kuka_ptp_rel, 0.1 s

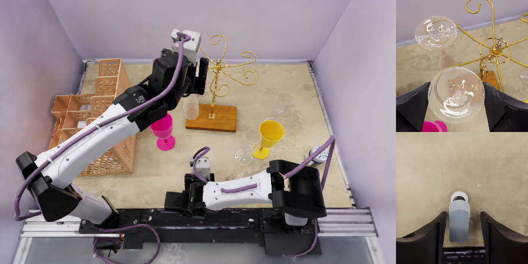R joints 85 105 61 -45 40 84, 108 -3 26, 64 -4 -77, 0 -100 4, 47. L joints -47 87 89 -21 -29 -9, 366 29 350, 91 -28 -29, -29 -96 0, 70. Camera -112 9 859, 48 0 -88, 0 -100 0

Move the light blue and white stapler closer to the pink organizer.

R: PTP_REL {A1 0.02, A2 -0.07, A3 -0.16, A4 0.07, A5 0.20, A6 0.00}
R: GRIP(46.6)
L: GRIP(52.5)
